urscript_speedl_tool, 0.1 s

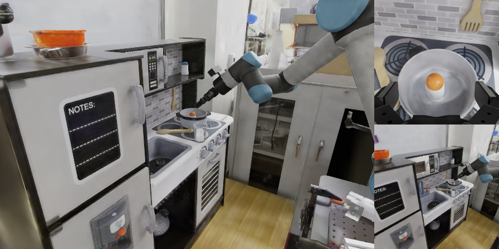R 61 329 1036, -66 69 29, 40 0 92, 85. Camera 440, 0 39 92, 100 0 0

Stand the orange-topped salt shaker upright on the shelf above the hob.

speedl(in_tool([-0.012, -0.001, 0.057, -0.01, -0.09, -0.01]), a=5)
rq_move(117)
